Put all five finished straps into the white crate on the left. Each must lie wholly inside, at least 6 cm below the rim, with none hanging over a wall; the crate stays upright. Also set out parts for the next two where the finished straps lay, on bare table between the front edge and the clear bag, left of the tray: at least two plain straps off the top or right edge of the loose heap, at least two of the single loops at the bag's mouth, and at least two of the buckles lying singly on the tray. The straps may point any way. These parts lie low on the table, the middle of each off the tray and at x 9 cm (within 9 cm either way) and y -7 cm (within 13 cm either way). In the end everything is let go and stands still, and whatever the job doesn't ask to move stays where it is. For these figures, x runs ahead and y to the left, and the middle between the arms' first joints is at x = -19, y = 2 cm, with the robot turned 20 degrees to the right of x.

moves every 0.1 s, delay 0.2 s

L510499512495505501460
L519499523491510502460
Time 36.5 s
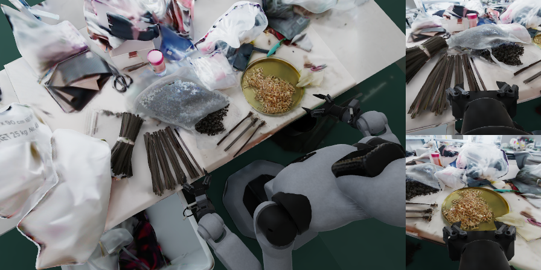C576 R630778368440557556567498574090e705737241 L490780281476559577595500530090e566730156

L529494538488515504460
L533494541486517504474e350436500
L540496542484520504486
L541502539481520505494e335406577
L540502539481521506500e366420609
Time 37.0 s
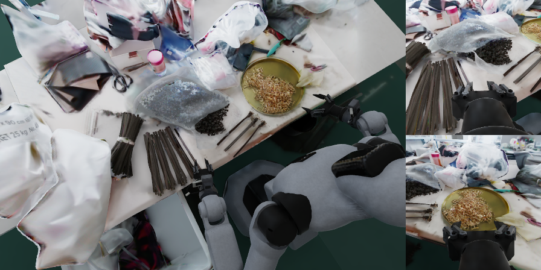C576 R630778368440557556567498574090e705737241 L500779296487572568599507512038e528717159

L539500540482521506500e400424629
L534502536484520506500
L532504535485518506500
L534508532485517506500e495438627
L536511530485518505500e514446621
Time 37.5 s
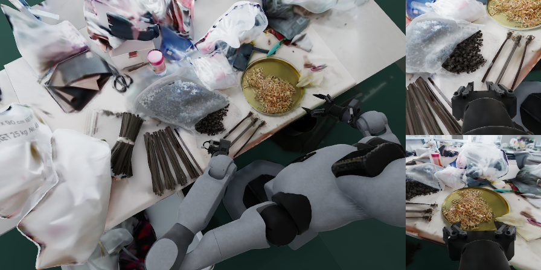C576 R630778368440557556567498574090e705737241 L522781314501591541595511472034e475677217

L535516525485518506500
L536518524485517506500
L541521520485517504500e557471598
L540523520485517504500e573471591
L527519515488512505500
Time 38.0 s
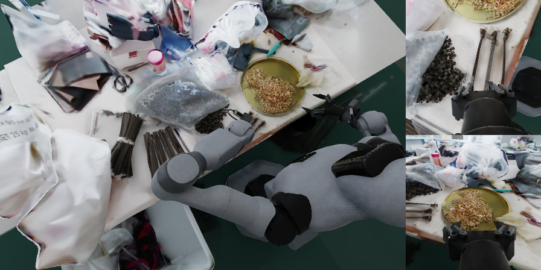C576 R630778368440557556567498574090e705737241 L541788324503599516583506444034e483658266

L517513513492508504500
L509507507496504501500e526494520
L501502504e513495507
L496500501
hold
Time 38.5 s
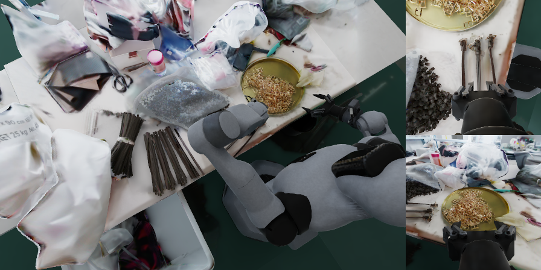C576 R630778368440557556567498574090e705737241 L552795330501600500572499431034e506651293

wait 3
L501502500
L502504500
L502505499e515493507
L501505499e517491508
L498505500
L499504500
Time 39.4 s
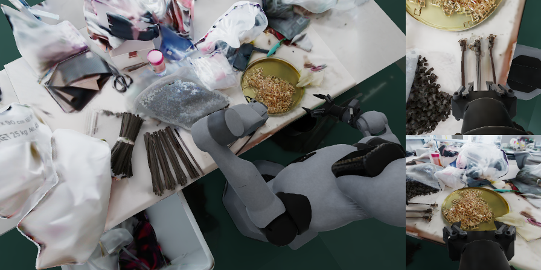C576 R630778368440557556567498574090e705737241 L553797330501600500572499430034e509650295

L500505500
L500506500
L499505500
L500505500e505501504
L500506501e505502504
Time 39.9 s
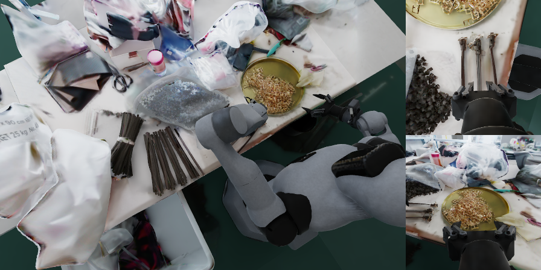C576 R630778368440557556567498574090e705737241 L553799329501600500572499431034e511650296

L500505500
L500505500
L500506500
L499505500
L499505500
